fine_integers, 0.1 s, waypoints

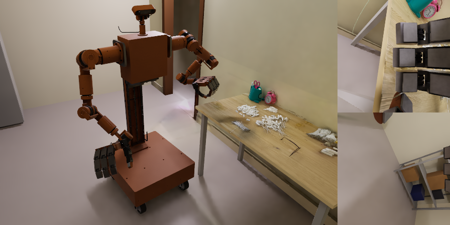R 505 -447 17, 58 15 -80, -16 98 6, 114, tips -129 -30 147, -226 -162 111, -205 -196 107, -176 -221 95. L 155 538 57, 18 12 -98, 57 79 20, 4, tips -136 71 117, -104 75 109, -78 99 109, -56 123 98. Base. Camera 1589 -907 987, -72 51 -47, 58 81 0
50532,-44663,1657,-1761,24972,1479,11400,-12887,-2972,14736,-22604,-16212,11144,-20509,-19576,10698,-17643,-22114,9485,15466,53753,5738,9339,28444,2565,395,-13632,7056,11702,-10377,7535,10885,-7834,9871,10888,-5615,12298,9768,0,0,0

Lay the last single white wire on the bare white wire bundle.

50515,-44669,1682,-1777,24900,1515,11400,-12892,-2985,14728,-22547,-16179,11193,-20410,-19515,10788,-17635,-22109,9494,16555,53359,5855,9385,28388,2541,315,-13565,6981,11813,-10317,7471,10837,-7769,9800,10853,-5554,12227,9732,-1,0,2
